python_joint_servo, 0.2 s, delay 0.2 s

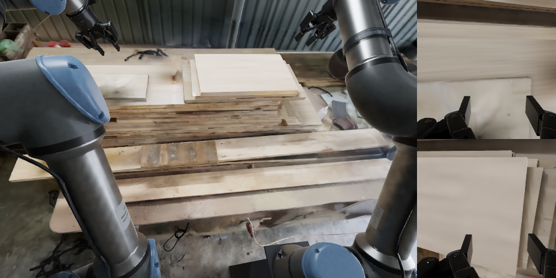R joints -98 -129 -36 -101 112 -14, 748 -448 451, 11 36 -93, 13 -93 -34, 61. L joints -73 -126 -53 -88 70 15, 783 310 369, 14 -31 -94, -1 -95 31, 62. Camera 25 43 849, 55 -13 -82, -10 -99 9
right.servo_j([-1.713, -2.253, -0.635, -1.762, 1.950, -0.251])
right.gripper.move(0.061)
left.servo_j([-1.278, -2.198, -0.923, -1.542, 1.228, 0.256])
left.gripper.move(0.062)

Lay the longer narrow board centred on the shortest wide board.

right.gripper.move(0.062)
left.servo_j([-0.996, -2.194, -1.010, -1.572, 1.206, 0.574])
